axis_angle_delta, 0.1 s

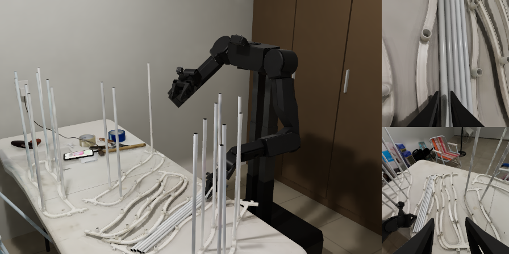R 424 -35 412, 77 45 -45, 49 -87 -4, 42. L 451 245 34, 62 -6 -78, 36 -87 35, 16. Camera 1376 1486 921, -53 -78 -34, -83 56 0

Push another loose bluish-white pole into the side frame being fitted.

right position: 0.0 0.0 0.0; rotation: -0.25 -0.93 0.27 0.1; gripper: 4.2
left position: -0.8 -0.6 -1.6; rotation: -0.48 0.84 0.26 1.7; gripper: 1.6
